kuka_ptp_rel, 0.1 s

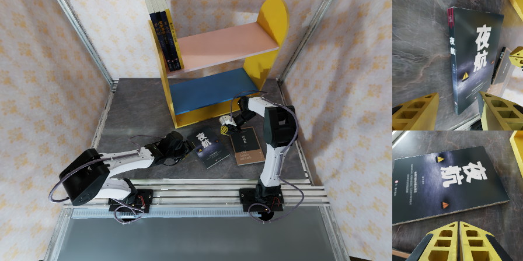R joints 6 121 82 -66 -46 -109, 321 -148 51, -26 69 -68, 94 33 -1, 0. L joints -45 80 32 0 7 -81, 212 32 58, 35 -57 -74, 37 -64 67, 45. Camera -112 1 854, 48 0 -87, -1 -100 0

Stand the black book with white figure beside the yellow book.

L: PTP_REL {A1 -0.03, A2 0.00, A3 0.06, A4 -0.14, A5 -0.09, A6 -0.05}
L: GRIP(44.8)
